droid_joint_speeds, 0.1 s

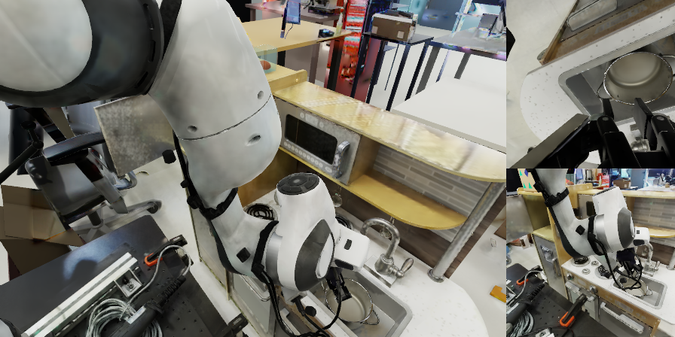R joints -7 38 -14 -124 -41 181 50, 584 -181 151, 28 -22 -94, 42 90 -9, 28. Camera 228 -339 761, 47 64 -61, 80 -59 0

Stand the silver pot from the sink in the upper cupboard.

[-0.23, 0.53, 0.12, 0.48, 0.15, 0.16, -0.05, 0.69]
